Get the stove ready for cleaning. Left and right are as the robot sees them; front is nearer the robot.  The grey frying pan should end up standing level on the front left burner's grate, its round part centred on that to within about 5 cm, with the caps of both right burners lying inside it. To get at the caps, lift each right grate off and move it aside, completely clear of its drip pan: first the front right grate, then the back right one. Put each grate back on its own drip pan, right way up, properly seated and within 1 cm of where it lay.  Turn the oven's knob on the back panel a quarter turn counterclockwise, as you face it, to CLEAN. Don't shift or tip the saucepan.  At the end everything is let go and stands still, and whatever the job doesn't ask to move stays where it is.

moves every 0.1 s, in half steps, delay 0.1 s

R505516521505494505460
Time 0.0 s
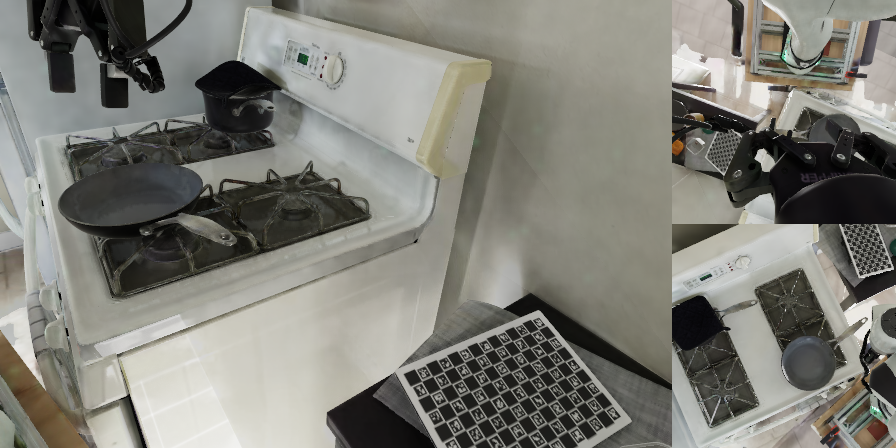C532 R440536354490597479419504558089e368467279

R511532540509488509460
R513550562514482514460
R517562577517480521463
R517562577517480521473
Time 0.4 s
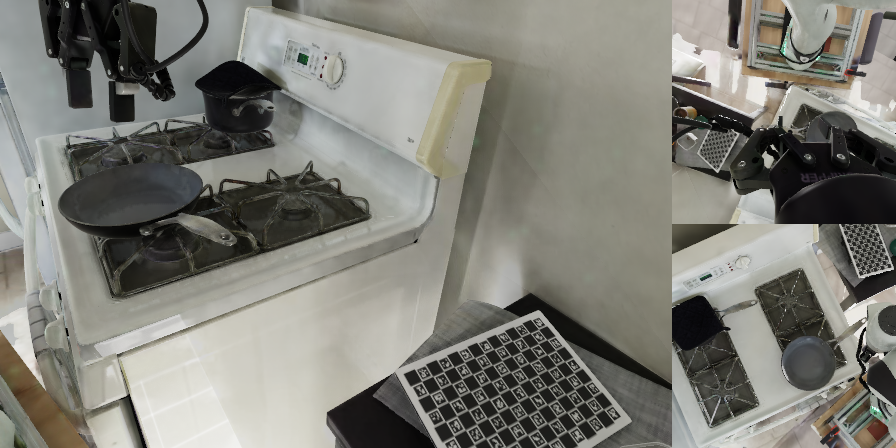C532 R441541360488598484415499553057e371465281

R519562579517478523483
R519562581517478523492
R519560581517478521500
R519560581517478521500
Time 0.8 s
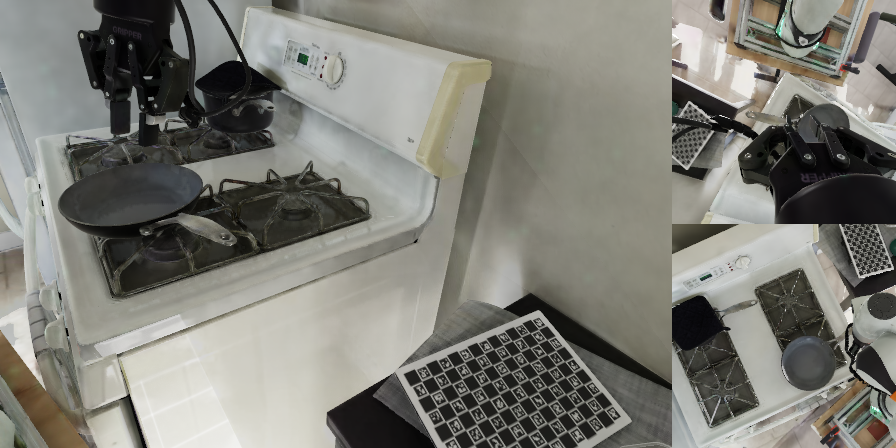C532 R443550370480598490411486544039e380460287

R521560584517476521500
R523556584517478521500
R524556586517478521500
R528556589517476521500
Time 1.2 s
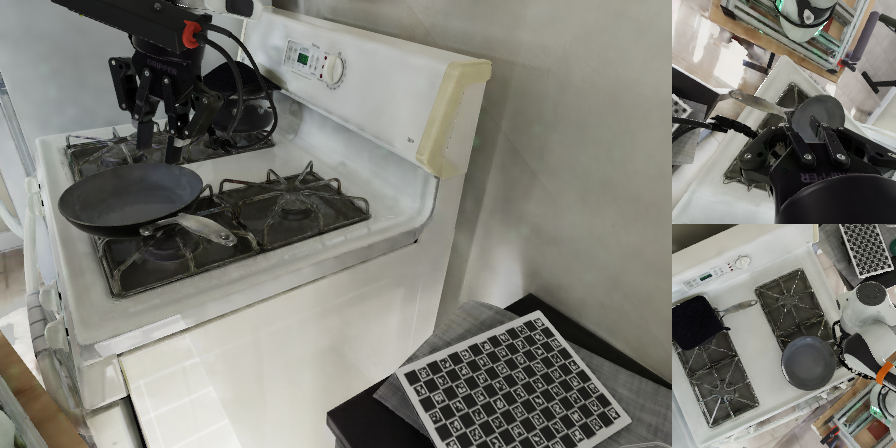C532 R445559380472596496409475532039e390456296

R528556587518478519500
R529552583516478518500
R526548574514482516500
R525540566512484514500
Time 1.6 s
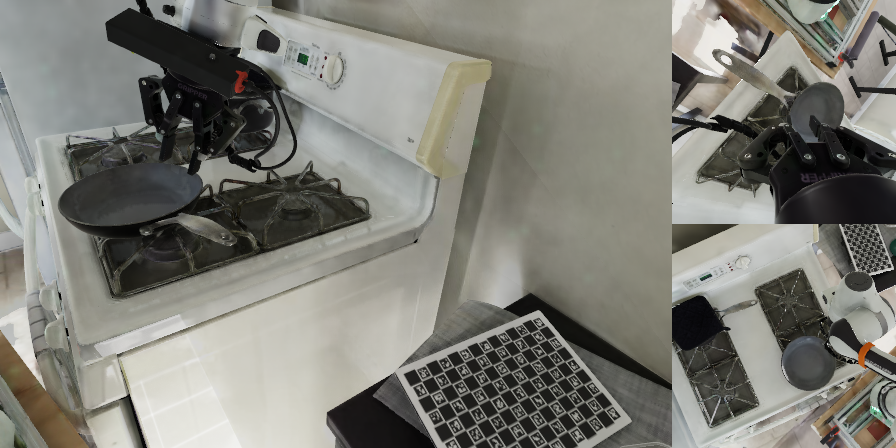C532 R447567390464593500409465521039e399454307

R523534556511486512500
R520526547509488509500
R519520541509490507500
R515514536509492505500
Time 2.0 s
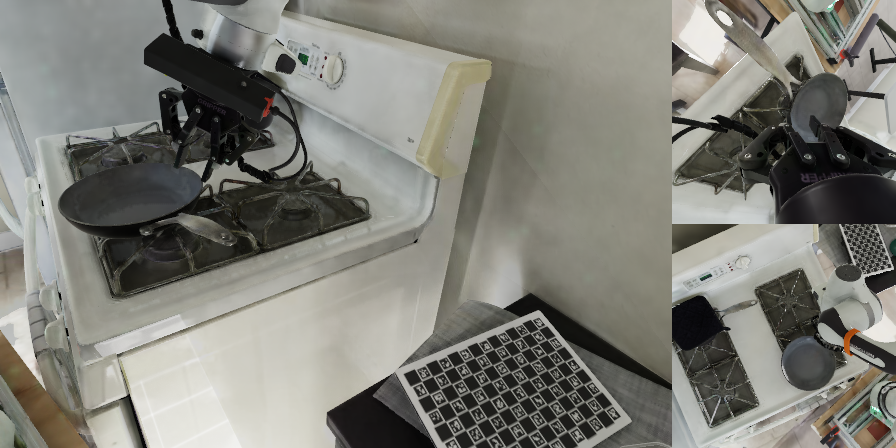C532 R449571396459591501410460514039e404453315

R513512534507494505500
R514512532508494503500
R514512530508494503500
R512514530508494503500
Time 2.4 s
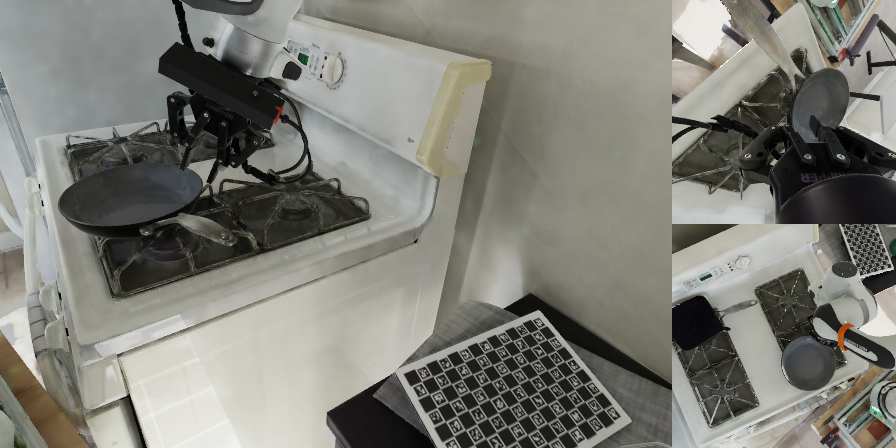C532 R449573398458591502410458511039e407454319

R513510526506496503500
R511506522506498503500
R510504518
R508500515
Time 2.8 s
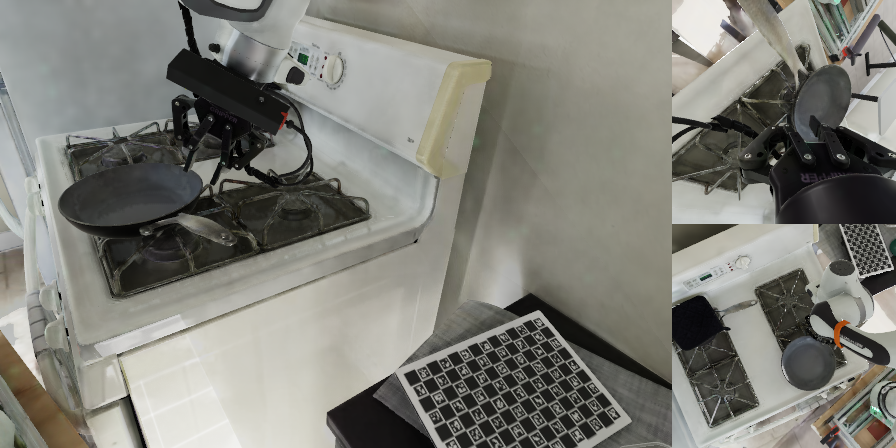C532 R450574400457590502410457510039e408454321

R508500515
R508500515
R506500513
R505502507
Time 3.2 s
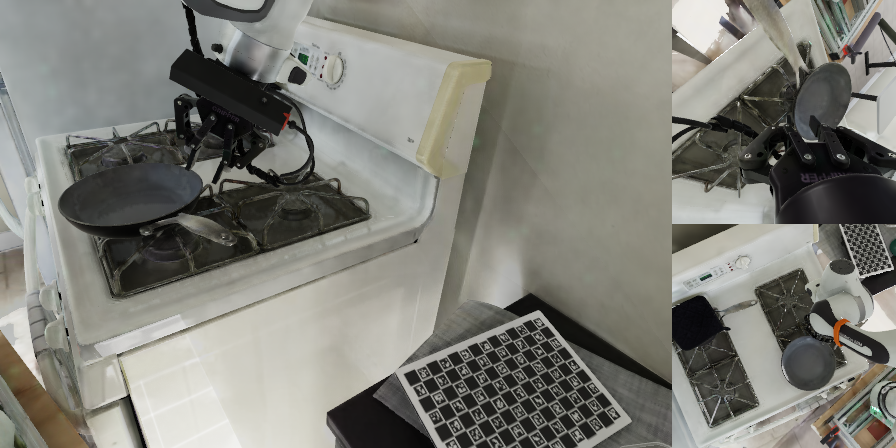C532 R451574401456590504411456509039e408454322

R503502505
hold
hold
hold
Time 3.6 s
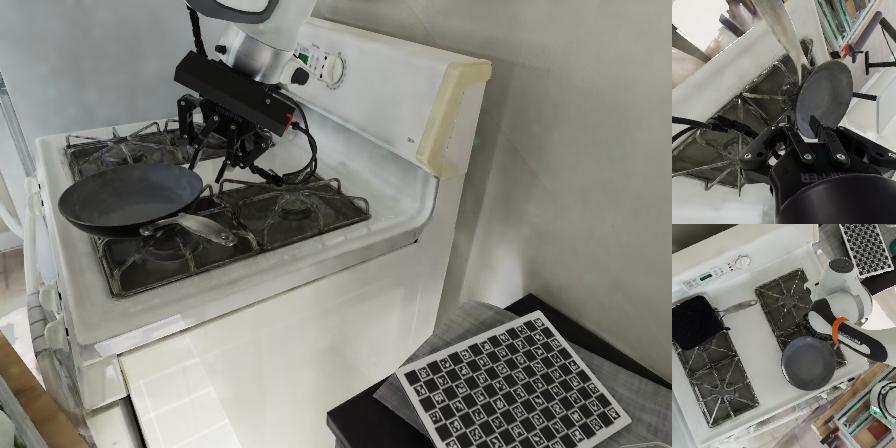C532 R451575402456590504411456508039e409454323

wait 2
R491520495
R483540492
R481538491
R477546491
R477544491
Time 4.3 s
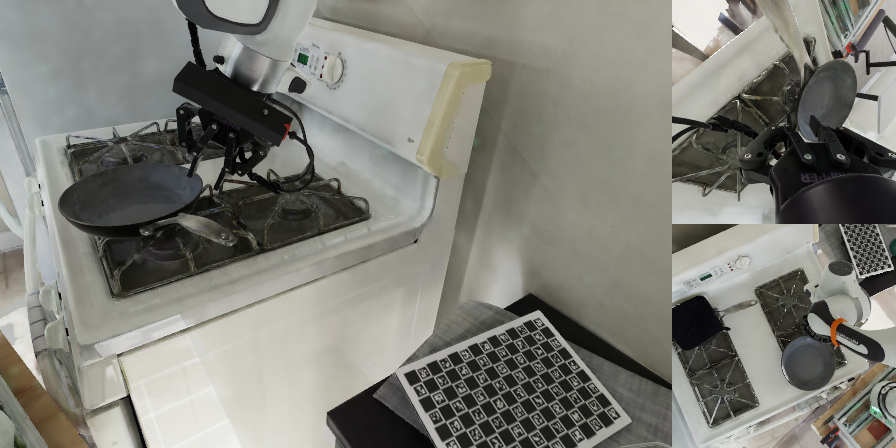C532 R450579402456590504411456508039e409455324

R479538493
R479536493
R480530495
R480528497
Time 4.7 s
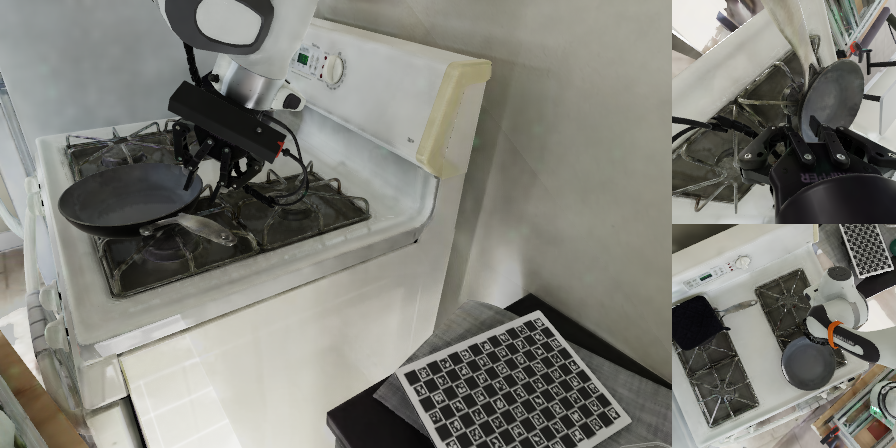C532 R448584401456590504411456509039e410455326

R484520498
R484520498
R484520496
R482520496
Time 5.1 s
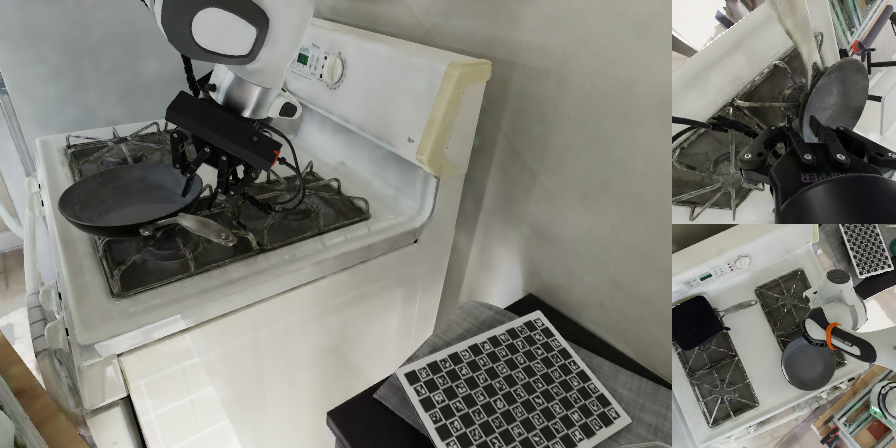C532 R447586401456590504411456509039e410455327

R482522496
R484518498
R486514496
R488508496
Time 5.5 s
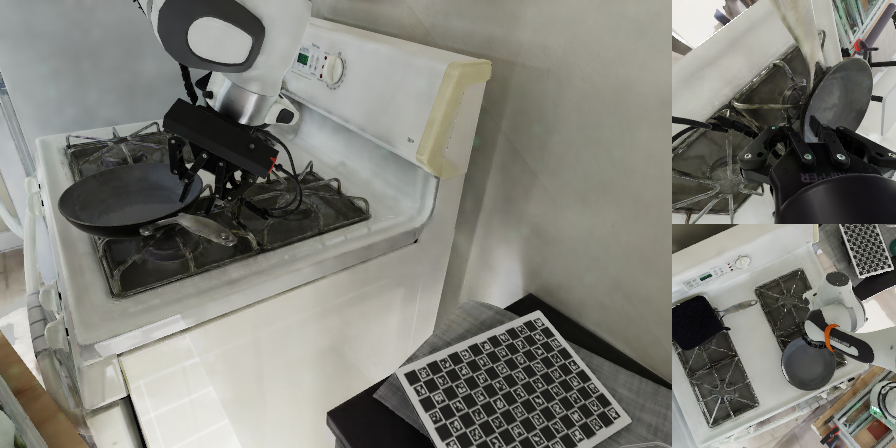C532 R445589401456590504411456509039e411455328

R490506497
R490504497
R490504497500498500460
R492504497500498500460
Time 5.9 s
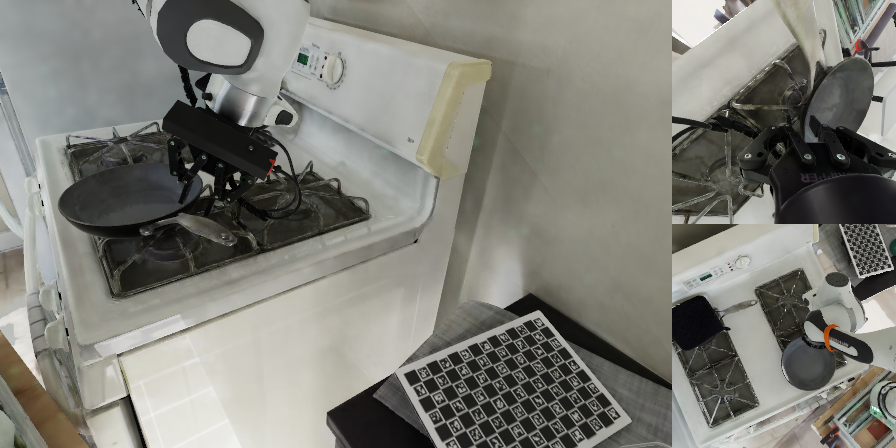C532 R445589401456590504411456508037e411455328

R494502497500498500463
R499500496500500500473
R501498496500500500483
R503498496500500500492
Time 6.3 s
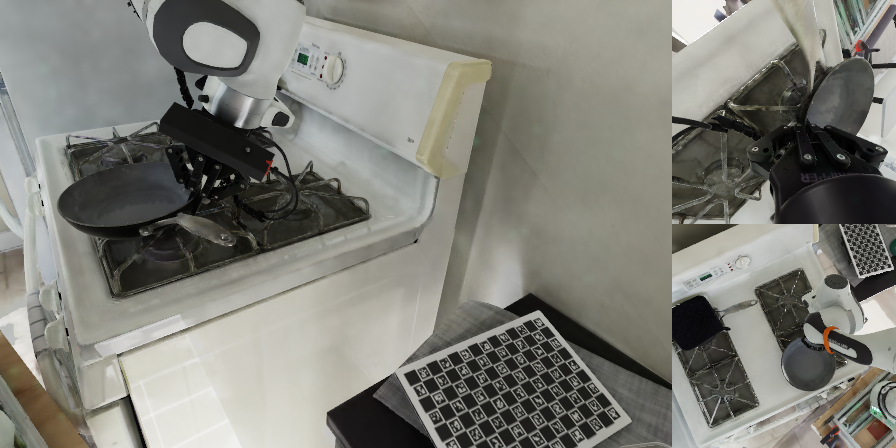C532 R444590401456590504410456508008e410455328

R503498496500500500492
R501498496500500500492
R501498496
R501498496
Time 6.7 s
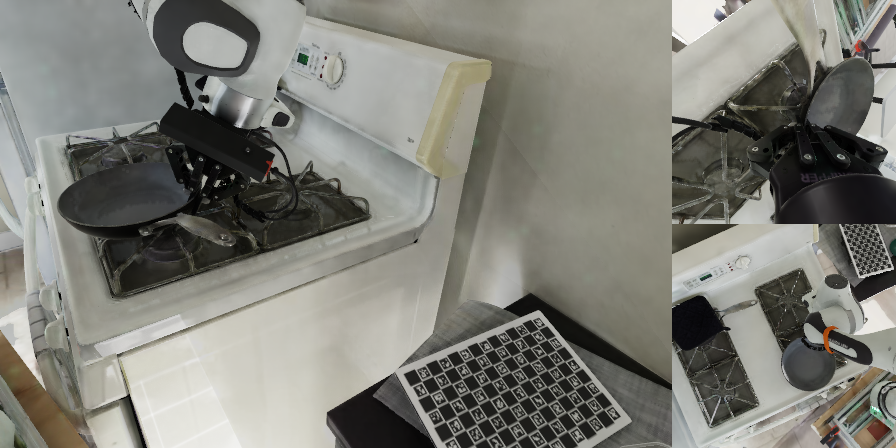C532 R444590401456590504411456508008e410455328

R501498496
R500498498
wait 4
R500466500
R500434500
R480408526500512500492
R463394551498526500492
R441410573498536502492
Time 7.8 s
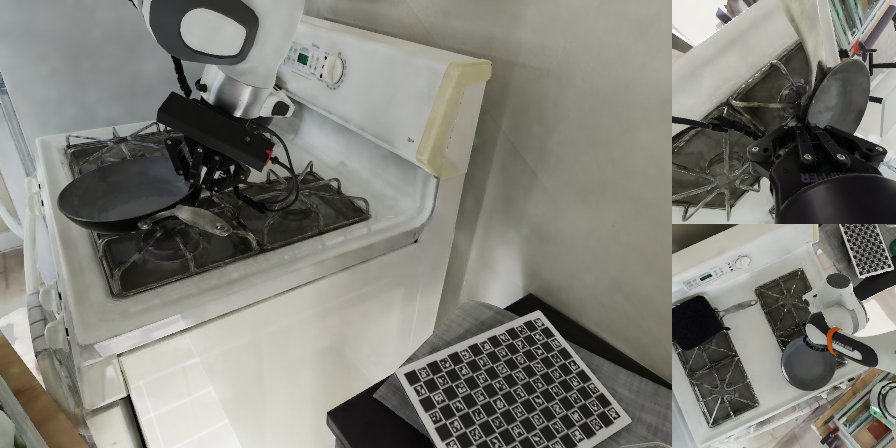C532 R444583403458591506410458510008e408454324

R428434583497540504492
R423458586497542506492
R425476588499544506492
R429486591499546506492
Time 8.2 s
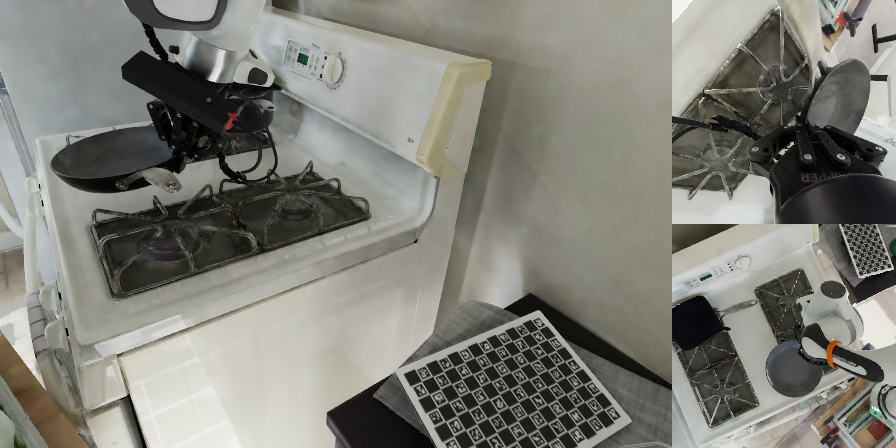C532 R435577414460591512413458525008e404454320

R431486589499546504492
R433486592499546504492
R432486596501546504492
R432486596501546506492
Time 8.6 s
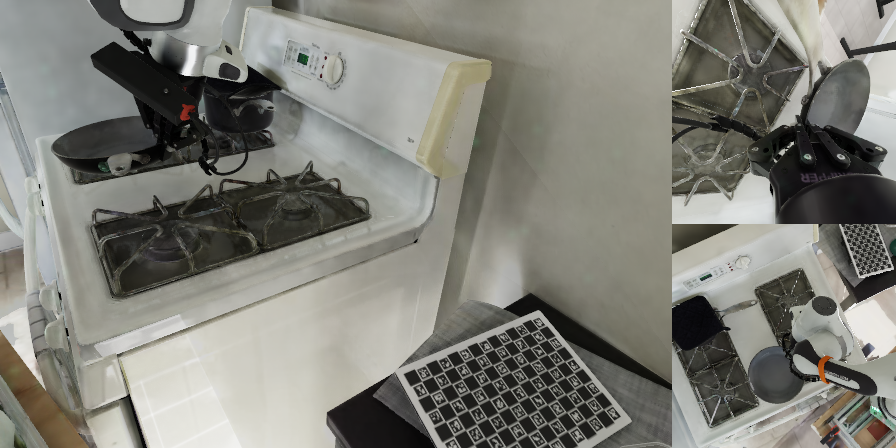C532 R426576425463591520419458542008e402454322

R432488596501546506492
R432490598501546506492
R434490598501544506492
R433490602501546506492
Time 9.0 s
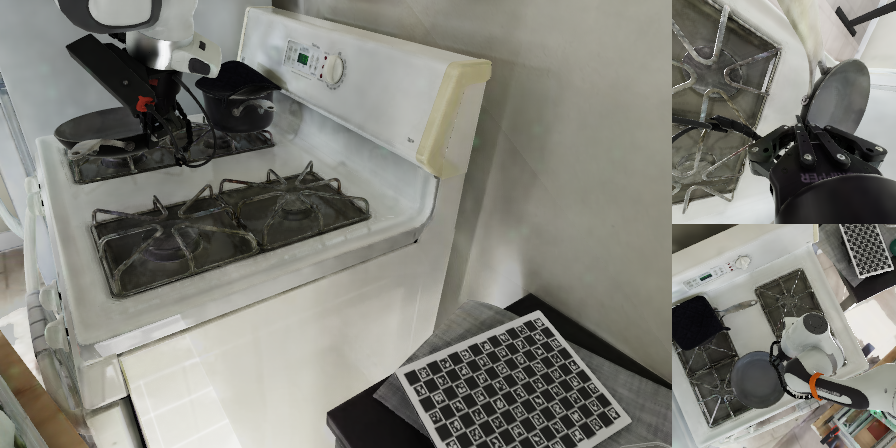C532 R417576435468591527429458556008e401454325

R433488606501546506492
R434486610501546506492
R432490612501546506492
R432496612501546506492
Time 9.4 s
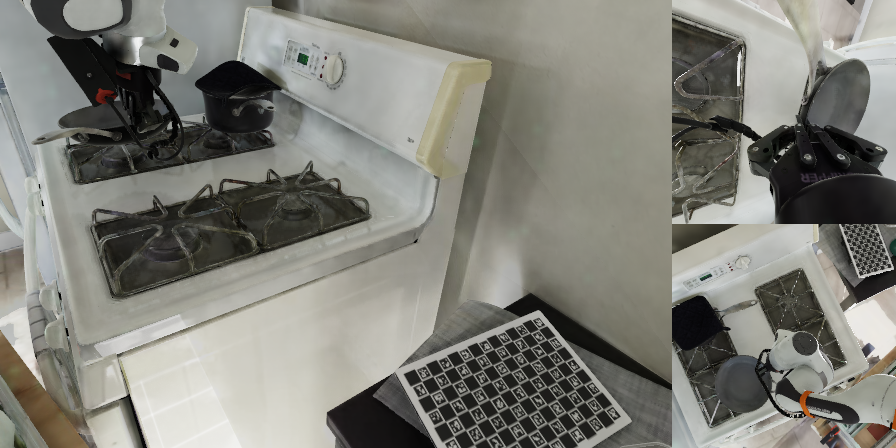C532 R408576446474591533441458569008e400455330

R437500606501542506492
R451520588501532504492
R466532570501524504492
R480540556501516504492
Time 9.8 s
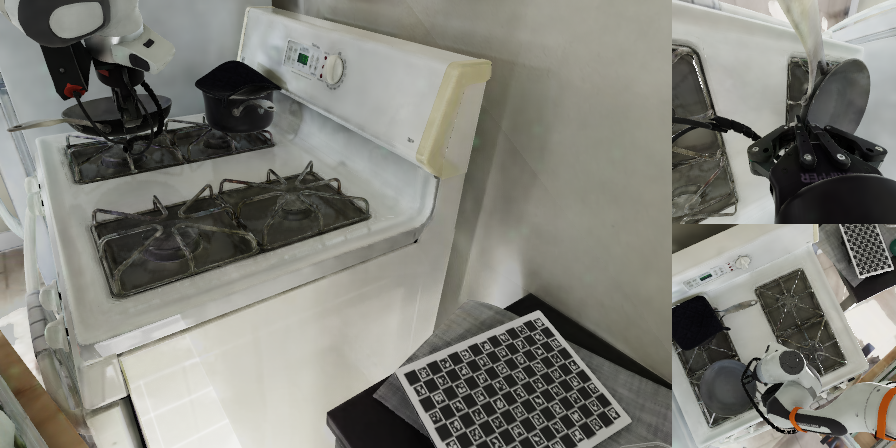C532 R401579455479591537453458577008e400456337

R487530547501512504492
R488522543503510505492
R486514540505510505492
R485508538505508505492
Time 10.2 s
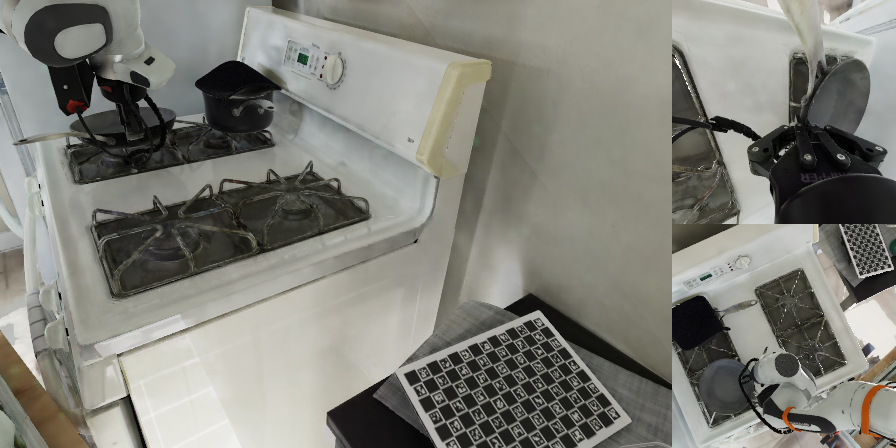C532 R401586456480591536455459579008e400458342

R485506534505506505492
R485504534505504505492
R487508533505504505492
R488512531504502503492
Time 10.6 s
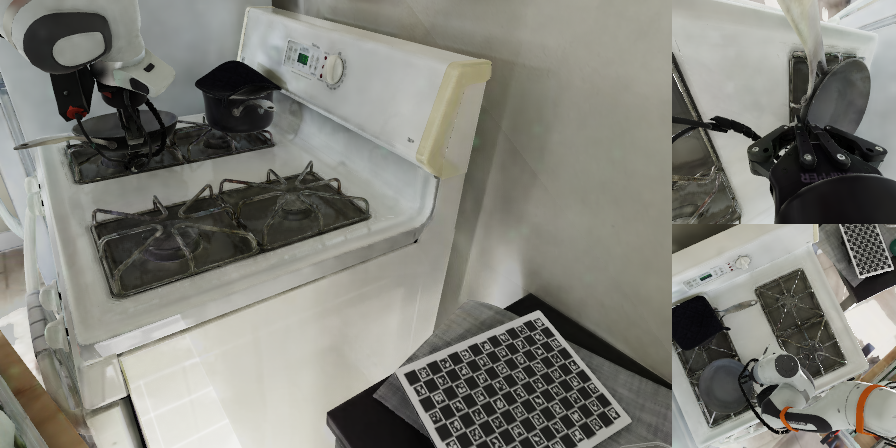C532 R401588457480591537457458580008e400459344

R488512529
R488512527
R488510525
R488510525
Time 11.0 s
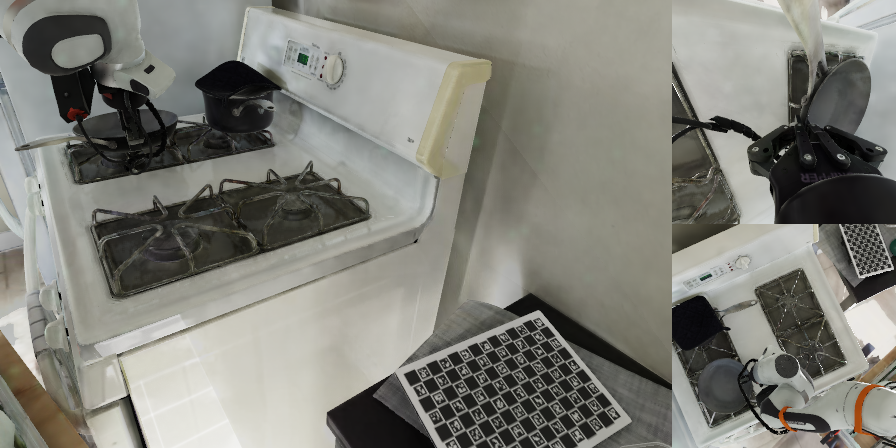C532 R401588458480591538456458579008e401459345

R488510525
R489510523501502504532
R489510521501502504532
R492508515502502502531
R495504509502500500522
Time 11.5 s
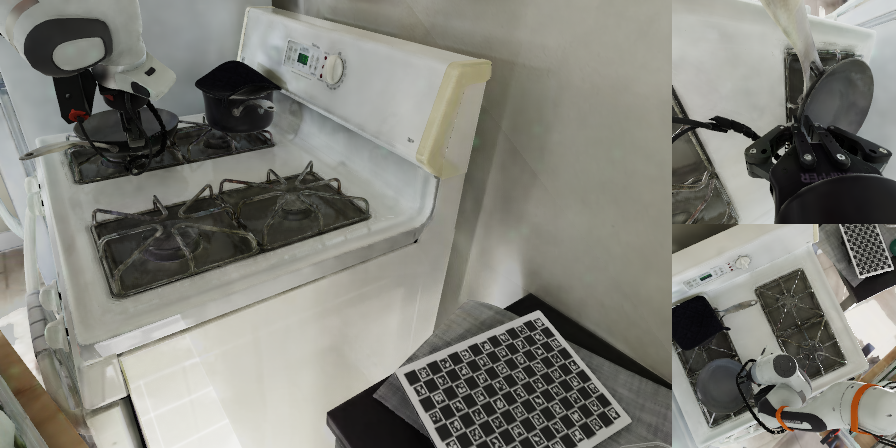C532 R400589461479590539458456579026e401460347

R498502500500500500513
R499502494
R501500492
R501500492
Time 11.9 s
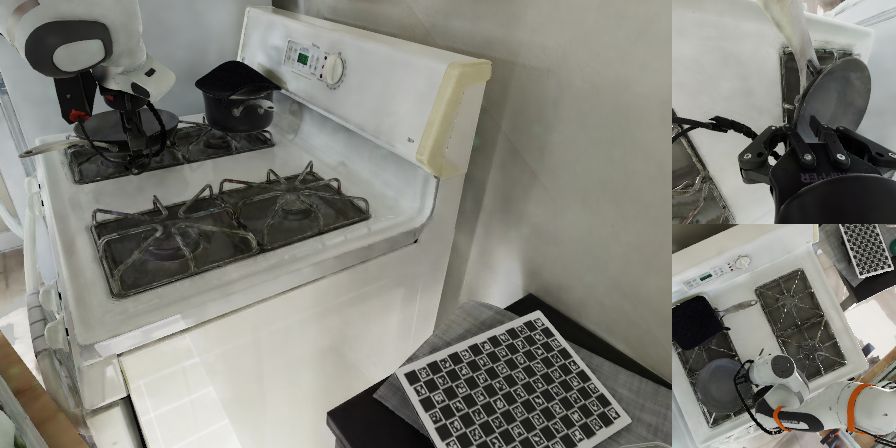C532 R399589462479590539458456579040e401461348

R501500492
R501500492
R501500492
R501500492
R501498494
R503498496
R503496496
R502496498
R500496498
R500496498
R500496498
hold
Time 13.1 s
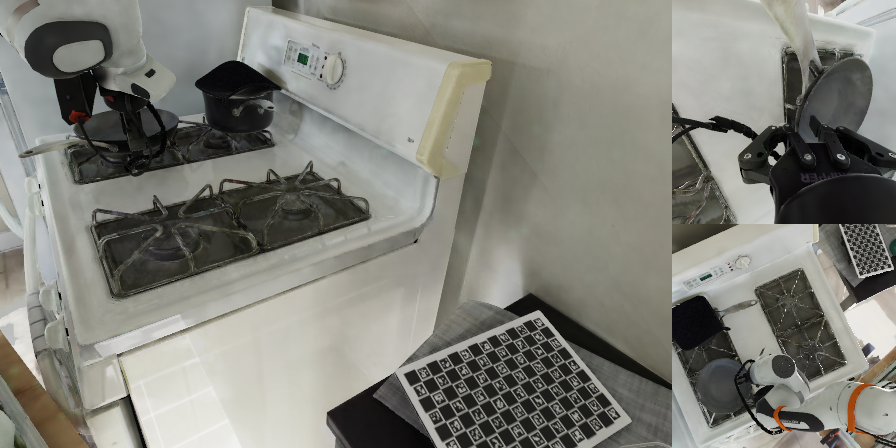C532 R399589461479590539458456579040e401461348

hold
hold
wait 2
R503472490
R509442479
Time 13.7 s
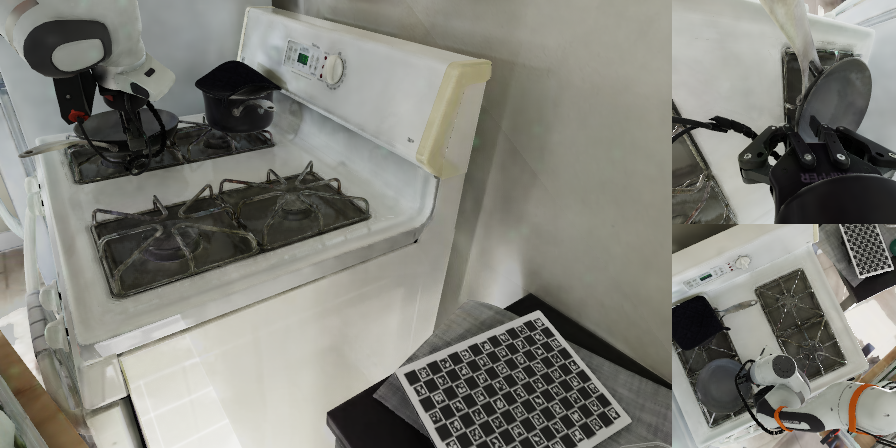C532 R399589461480590539458456579040e401460346

R525420449496496497506
R540408419493492493506
R549434398489488490505
R552464390488486488500
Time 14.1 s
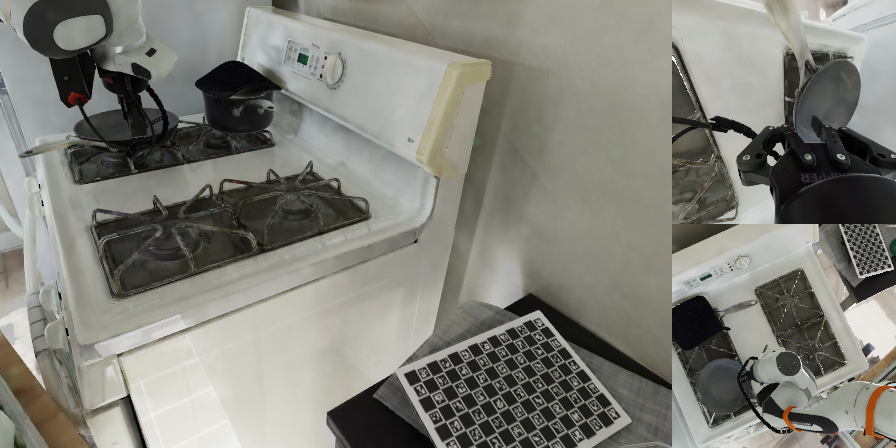C532 R404578455481591538453458578045e400457337

R554492390486484486500
R542506415488486488500
R542510419488484486500
R546510420488482486500
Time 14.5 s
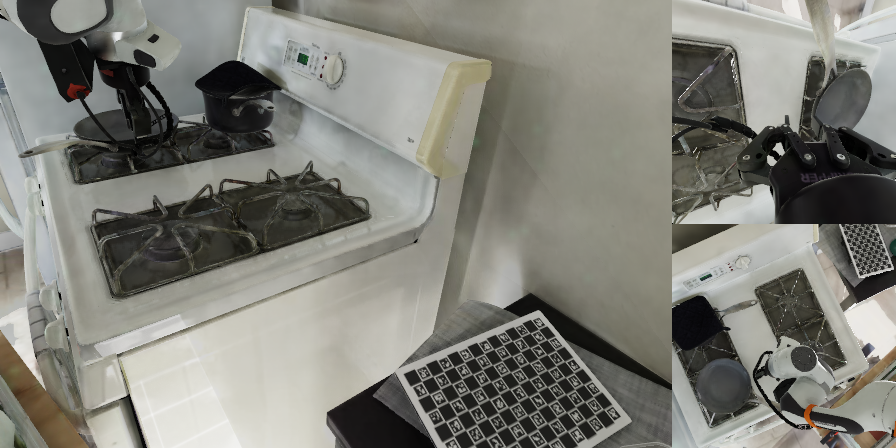C532 R411577441484593532446465577045e398454325

R553510412486480484500
R544504427490482486500
R547502426490482486500
R547504422490480486500
